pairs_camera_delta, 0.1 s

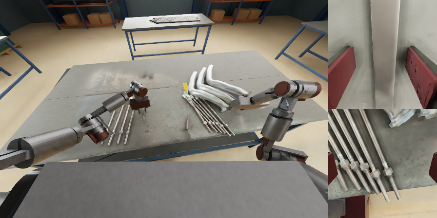R 469 -3 690, 2 25 97, 100 -2 -2, 84. L -186 22 922, 1 59 81, 97 -21 14, 46. Base. Head 0 54. Camera 766, -2 -59 -81

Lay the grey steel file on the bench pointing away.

R: position x=+0 y=+0 z=+0 | L: position x=+0 y=+0 z=+0 rotation rx=+0.0 ry=-0.1 rz=+0.0 grip=-44 | base forward=+0 left=+0 turn_left=+0.0
